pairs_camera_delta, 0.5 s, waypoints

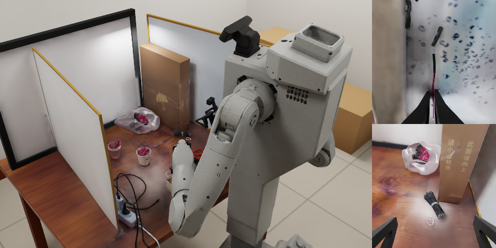R 86 -37 2107, -76 1 65, 57 -47 67, 89. L -20 286 1923, -1 82 57, 72 41 -57, 6. Camera 1337, 0 -83 -56

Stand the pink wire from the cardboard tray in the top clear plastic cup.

R: position x=+0 y=+0 z=+0 | L: position x=+0 y=+1 z=-1 rotation rx=-0.2 ry=+0.1 rz=-0.2 grip=-6
